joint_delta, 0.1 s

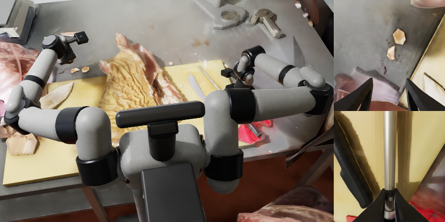R joints -47 79 -52 -109 79 71 -8, 334 -331 53, -6 16 -99, 31 -94 -17, 12. L joints -50 45 -37 -85 -11 37 -60, 613 296 131, 41 -7 -91, -86 -36 -36, 43. Camera -364 48 1040, 58 -9 -81, -16 -99 0

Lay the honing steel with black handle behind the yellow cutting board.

R490501509498476513468488 L500500500500500500500501
